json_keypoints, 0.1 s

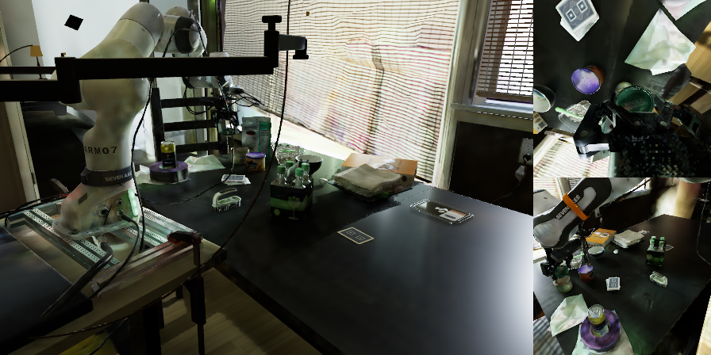R 721 298 146, 12 -1 -99, -16 99 -3, 85. Camera -488 -931 545, 73 60 -33, 64 -77 1
{"arm": {"points": [706.6, 298.7, 265.5, 729.1, 246.0, 147.6, 711.9, 349.9, 145.0]}}

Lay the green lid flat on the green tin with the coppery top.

{"arm": {"points": [729.0, 307.3, 247.3, 748.2, 275.8, 128.4, 737.7, 341.3, 127.8]}}
